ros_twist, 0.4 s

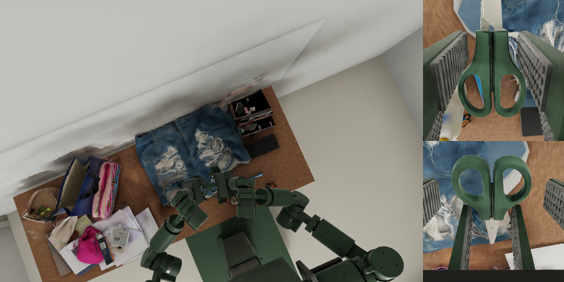R 426 -14 168, 6 31 -95, -98 17 -1, 79. L 433 23 163, -3 -22 -98, 98 -18 1, 38. Camera 484 -30 1458, 9 -4 -100, -40 -92 0

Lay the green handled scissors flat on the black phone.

right_twist: {linear: {x: 0.001, y: 0.000, z: -0.002}, angular: {x: 0.00, y: 0.00, z: 0.01}}
right_gripper: {position: 0.067}
left_twist: {linear: {x: 0.000, y: 0.000, z: 0.000}, angular: {x: 0.00, y: 0.00, z: 0.00}}
left_gripper: {position: 0.034}
